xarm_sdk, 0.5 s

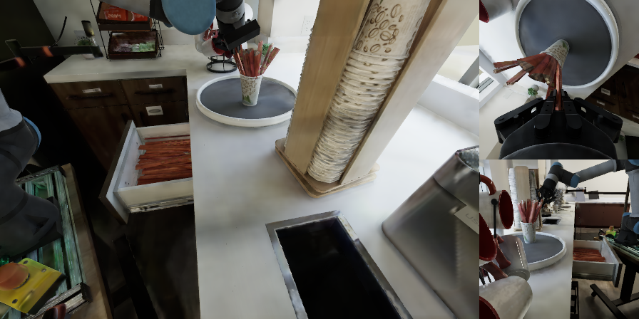R 710 37 237, 50 50 -71, -87 33 -38, 8. Camera 271 -527 403, 47 56 -68, 78 -63 2
arm.set_servo_cartesian([709.7, 37.2, 236.6, -151.8, 36.5, -92.9])
arm.set_gripper_position(77)

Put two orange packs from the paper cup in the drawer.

arm.set_servo_cartesian([705.2, 39.5, 248.8, -152.0, 36.6, -93.0])
arm.set_gripper_position(0)
